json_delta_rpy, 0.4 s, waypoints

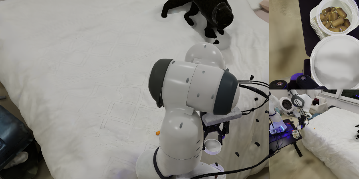R 197 -267 234, -34 2 -94, 11 99 -2, 67. Camera -607 420 1454, 67 -31 -68, -42 -91 0

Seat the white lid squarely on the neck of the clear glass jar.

{"arm": {"position": {"x": -24.7, "y": 11.3, "z": 0.3}, "rotation": {"roll": 0.9, "pitch": -0.4, "yaw": -4.2}, "grip": 0.31}}
